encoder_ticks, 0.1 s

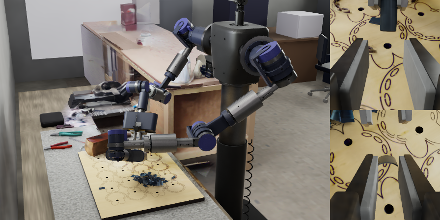R joints 133 -92 -115 -78 28 77 -12, 497 83 100, 33 55 -77, 85 -53 -1, 13. L joints 35 88 -92 -36 -64 103 96, 525 133 89, -41 -79 -45, -89 46 1, 22. Camera 926 1683 889, -32 -88 -34, -94 34 0
3561,1004,742,1166,2371,2922,1908,13,2444,3049,1000,1638,1320,3224,3137,22

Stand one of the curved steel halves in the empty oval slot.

3601,960,737,1195,2272,3015,2025,0,2570,3048,987,1390,1345,3194,2956,21
